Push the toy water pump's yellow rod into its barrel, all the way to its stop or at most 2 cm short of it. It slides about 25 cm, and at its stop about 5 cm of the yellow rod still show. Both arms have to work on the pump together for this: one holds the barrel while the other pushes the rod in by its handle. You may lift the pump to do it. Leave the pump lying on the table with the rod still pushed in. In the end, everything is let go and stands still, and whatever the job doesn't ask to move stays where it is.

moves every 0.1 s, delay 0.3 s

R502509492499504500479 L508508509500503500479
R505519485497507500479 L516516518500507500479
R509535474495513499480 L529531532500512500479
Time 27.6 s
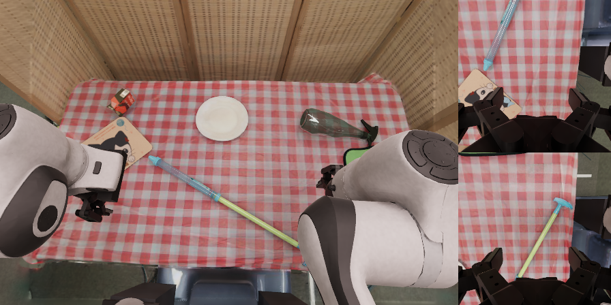C569 R558645275499600499496499400085e552560156 L435645282502600500495500400085e427560164

R512549465493517499494 L539545542498516501494
R514558462493519499500 L544557547497519501500
R514562462493520498500 L545563550496520501500
R512563466493520498500 L542567549496520500500
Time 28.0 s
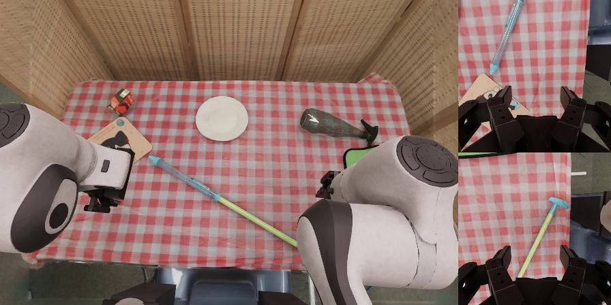C569 R558650271499600495489495401064e552560156 L439648287501600503488504401064e427559168

R510564470493520498500 L539568548496519500500
R509566476492520498500 L534572543496519500500
R507569480491521498500 L530574538497519500500
R505572485492516499500 L524579531497515500500
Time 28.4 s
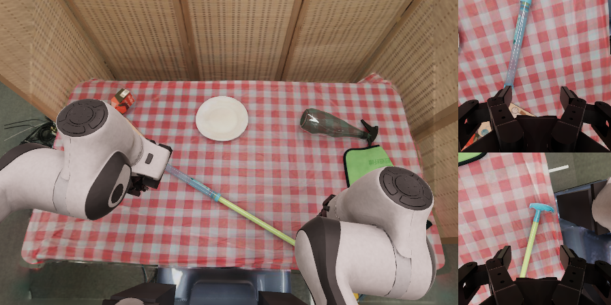C569 R562667260498599488470488405064e550560157 L452664299500600503469503405064e429554190

R503574489493512500500 L520582526498511501500
R501563493495507501500 L513570518498507501500
R500551495496504501500 L508557513499504501500
R499532498497503501500 L504534509
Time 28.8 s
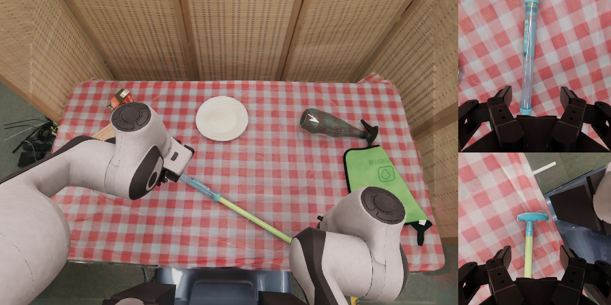C569 R564686254498599483454484413064e549557167 L460685308501600502454502411064e434555213

R499518500498503500500 L502517507
R500508501 L501505506
R500503502 L500501505
R500501502 L500501504
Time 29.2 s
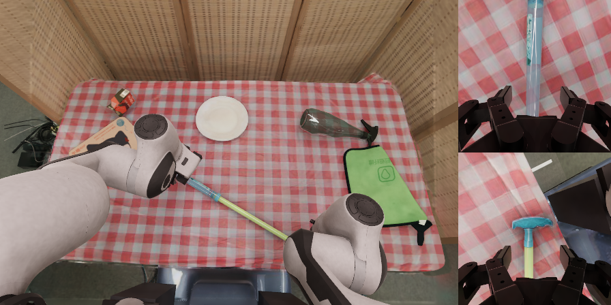C569 R565700253497598480451481415064e552553183 L462701311501600500451500413064e437559229

R500502502 L500502502
R500502501 L500503501
R500502500 L500503501
R500502500 L500503501
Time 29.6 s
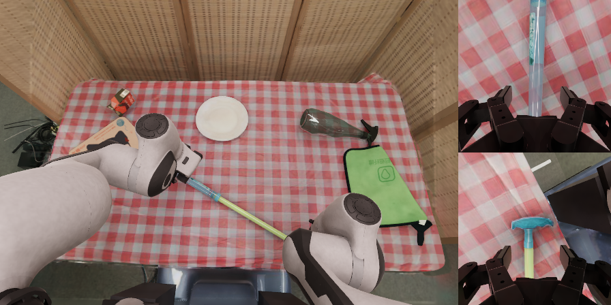C569 R564701253497598480451481415064e552553186 L463701312501600500451501413064e438560230

R500502500 L500503501
R500502500 L500503501
L500503501
L500502501
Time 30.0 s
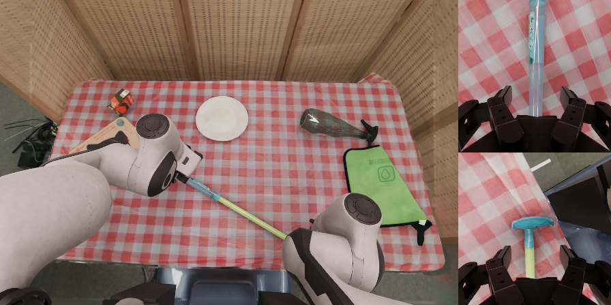C569 R565701253497598480449481416064e552553186 L463701312500600501450501414064e438560230

hold
hold
hold
hold
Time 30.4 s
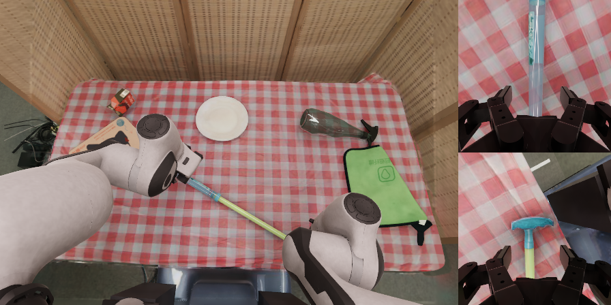C569 R565701253497598479449480416064e552553187 L463702312500600500450500414064e438560230

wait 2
R500511500 L500512499
R501521499 L500522499
R501527498 L500528498
R501530496 L500530497
R500527495 L500527497
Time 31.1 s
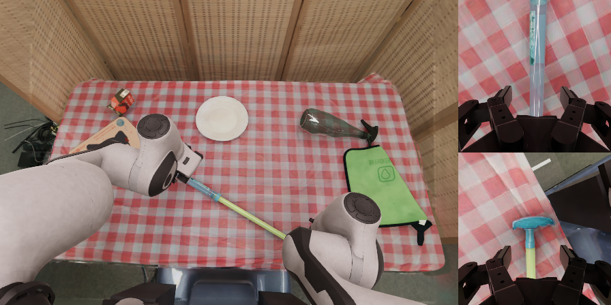C569 R565702254497598480449481416064e552553188 L463703312500600501449501414064e438560231

R500522496 L500521499
R501517498 L500515500
R501513500 L500511501
R501510501 L501509502
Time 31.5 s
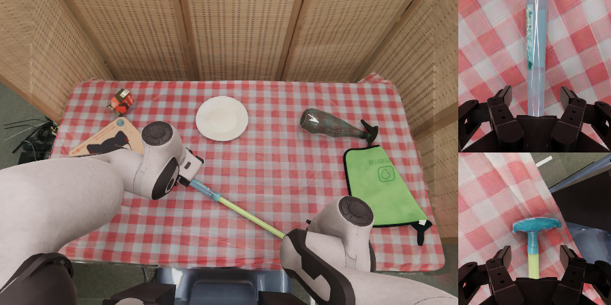C569 R565709253496598480449481416064e555553198 L463711312500600500449500414064e439563237

R501509501 L501509502
R502509501 L501509501
R502507501 L501507501
R502506501 L500506501
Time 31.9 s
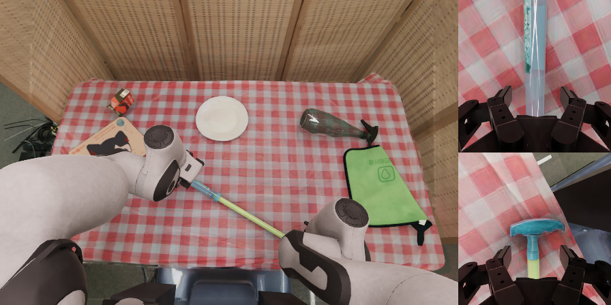C569 R564713253496598480449480416064e556554204 L463715311500600500449500414064e440565240

R502505501 L500504501
R502503501 L500502501
R502502500 L500501501
R502501500500498500460 L501501501500499500460
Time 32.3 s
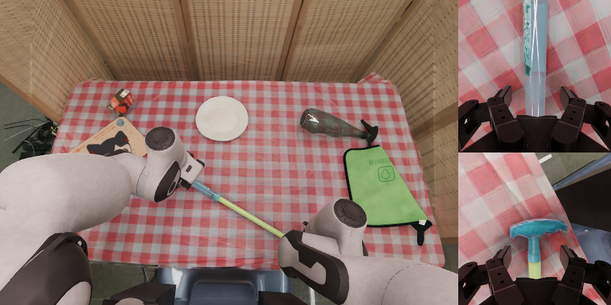C569 R564715253496598480449480416064e557555208 L463717311500600500449500414064e440566242

R502500500500498500460 L501501501500499500460
R502500501500498500460 L501501501500499500460
R502500501500498500460 L500501501500499500460
R502500500500498500467 L500500500500499500466
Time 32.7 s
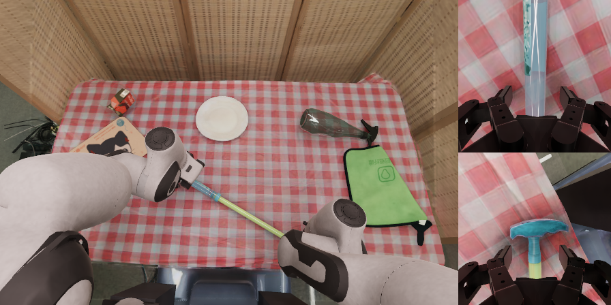C569 R564716253496598479449480417055e557555209 L463717311500600500449500414056e440566242

R501501500500498500479 L500500500500500500475
R501501499500499500483 L500500500500500500475
R501501499500499500483 L500500500500500500475
R501501499500499500483
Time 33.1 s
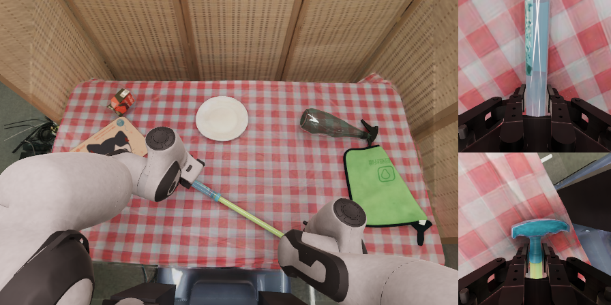C569 R565716253496598480449480416017e557555209 L463717312500600500449500414025e440567242

hold
hold
hold
hold
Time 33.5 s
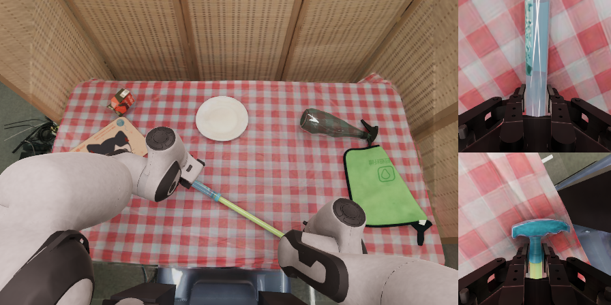C569 R565716253496598480450480416017e557555209 L463717312500600500449500414025e440567242

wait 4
R488496506
R475492513
R473491514
R462492520
R455493523
R448494527 L501501498
R454495523 L501501498
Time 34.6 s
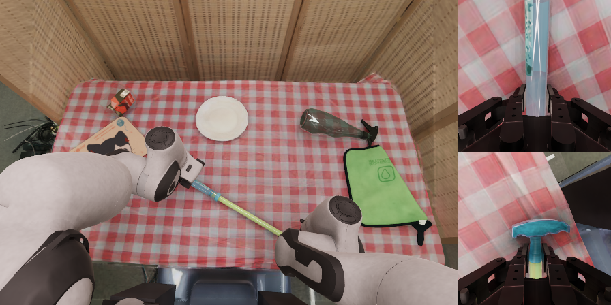C569 R562715255497598480451481415017e556555209 L462717312500600501450501414025e440567242

R453495523 L501501498
R451495523 L501501498
R448495525 L501501498
R454495521 L501501498
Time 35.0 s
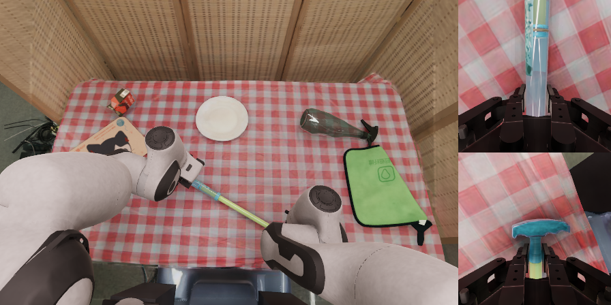C569 R552715261497598480451481415017e554556212 L462717312500600501450501413025e440567242

R452495522 L501501498
R451495523 L501501498
R447494525 L501501498
R454494521 L501501498
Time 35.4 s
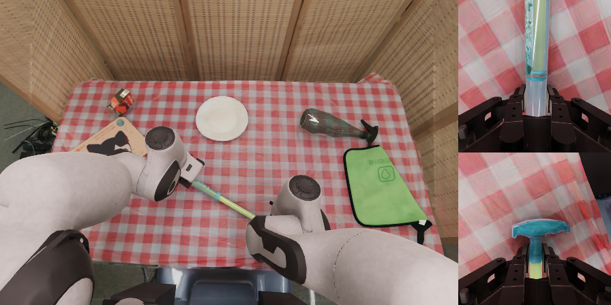C569 R542715268497598480451482415017e552557216 L462717312500600501450501413025e440567242

R453494522 L501500498
R452494522 L501500498
R451493523 L501500498
R455493521
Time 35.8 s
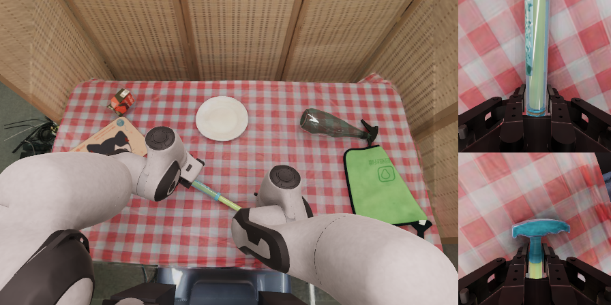C569 R531715274497598480451481415017e550559221 L462717312500600501450501413025e440567242

R460494518
R466495515
R470496512
R474496510
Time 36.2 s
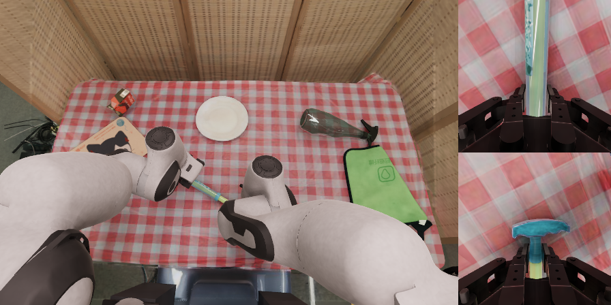C569 R521715279496598480451481415017e547561226 L463717312500600501450501414025e440567242

R477497508
R479497507
R481497506
R482498506
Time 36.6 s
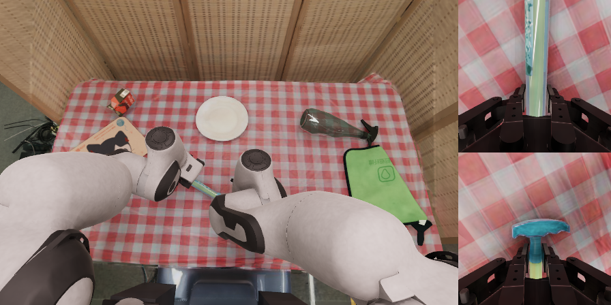C569 R515715283495598480451480415017e546563228 L463717312500600501450501414025e440567242

R482498506
R482498505
R485498504
R487498503
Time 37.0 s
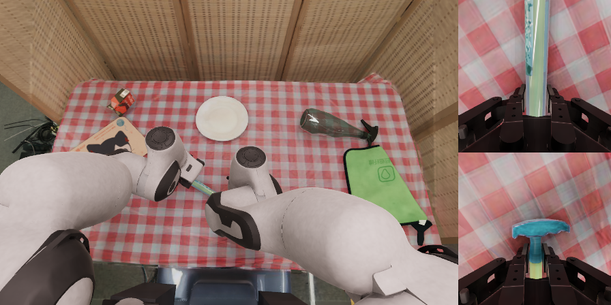C569 R512715284495598480451480415017e545563230 L463717312500600501450501414025e440567242

R489499501
R490499501
R490499501
R490499501
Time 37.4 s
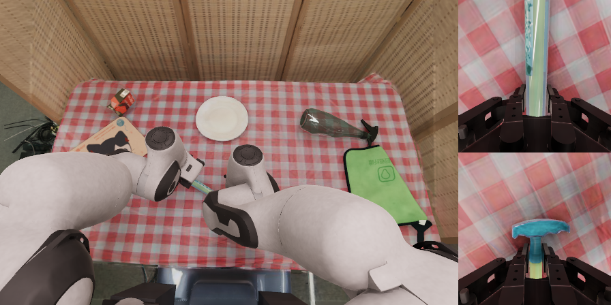C569 R510715286495598480451480415017e545564230 L463717312500600501450501414025e440567242

R490498501
R490499501
R490498501499501498540 L501500498499500500535
R490498501499501498540 L501500498499500500535
R490497501499501498540 L501498498499500500535
R490495500499502499533 L499496499500499500527
R492480499499502499522 L495481502500499500515
